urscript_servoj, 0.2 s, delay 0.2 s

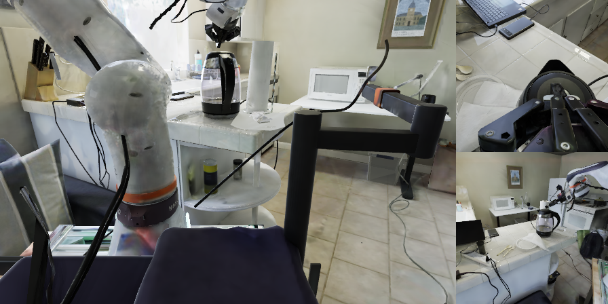R joints -84 -36 52 -132 86 120 93, 584 -119 271, 77 24 -58, 28 -96 -2, 0. Camera -473 -164 239, 94 1 -35, 1 -100 0
servoj([-1.4631, -0.6362, 0.9138, -2.3012, 1.5032, 2.0974, 1.6319])
rq_move(254)

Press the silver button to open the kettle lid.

servoj([-1.4797, -0.5949, 0.9683, -2.3206, 1.5555, 2.1629, 1.5517])
rq_move(255)
